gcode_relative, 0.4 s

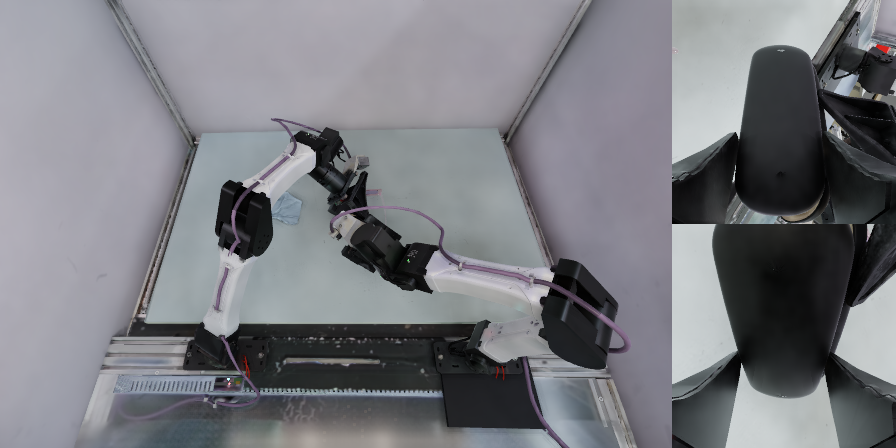R 259 -60 120, 73 26 -63, 64 -58 50, 61. L 327 -25 134, -31 -73 -61, -27 -54 79, 61. Camera -122 12 854, 51 3 -86, 1 -100 -3

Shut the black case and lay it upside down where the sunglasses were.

T1 G91 G1 X1.2 Y-0.1 Z3.8 A0.8 B1.8 C1.5 S20.0
T2 G91 G1 X4.9 Y-4.4 Z7.8 A-1.9 B-6.1 C-4.3 S19.5
